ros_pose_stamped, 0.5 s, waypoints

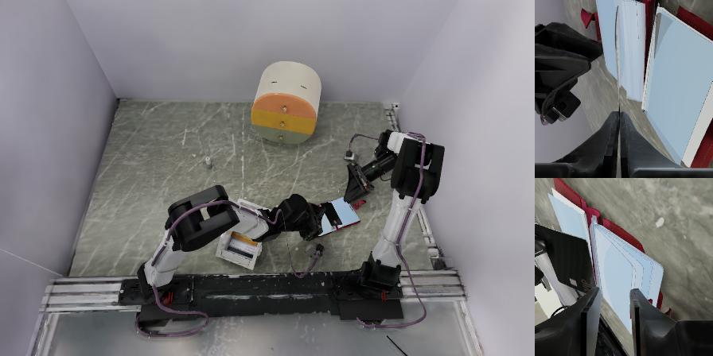R 285 -288 34, -24 75 -61, 20 -58 -79, 24. L 228 -193 48, 18 -88 -45, -14 42 -89, 0. Camera -175 35 938, 51 -5 -86, -3 -100 4
right_pose: {position: {x: 0.2845, y: -0.2876, z: 0.0339}, orientation: {x: -0.887, y: -0.143, z: 0.068, w: 0.434}}
right_gripper: {position: 0.0244}
left_pose: {position: {x: 0.2283, y: -0.1934, z: 0.0478}, orientation: {x: -0.111, y: 0.843, z: -0.525, w: 0.040}}
left_gripper: {position: 0.0004}

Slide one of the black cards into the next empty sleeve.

right_pose: {position: {x: 0.2846, y: -0.2876, z: 0.0339}, orientation: {x: -0.887, y: -0.143, z: 0.068, w: 0.434}}
right_gripper: {position: 0.0242}
left_pose: {position: {x: 0.2257, y: -0.1874, z: 0.0452}, orientation: {x: -0.121, y: 0.841, z: -0.527, w: 0.036}}
left_gripper: {position: 0.0000}
